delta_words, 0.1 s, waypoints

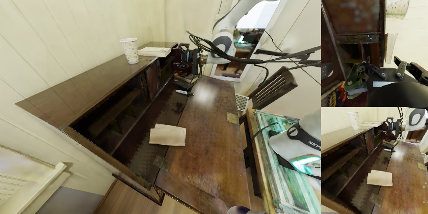R 75 221 725, -91 9 39, -7 -100 6, 88. Camera 454, -3 69 72, 100 5 0

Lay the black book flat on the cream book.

R right 44 down 25 away 22 tipnear 23 cw 5 tipright 7
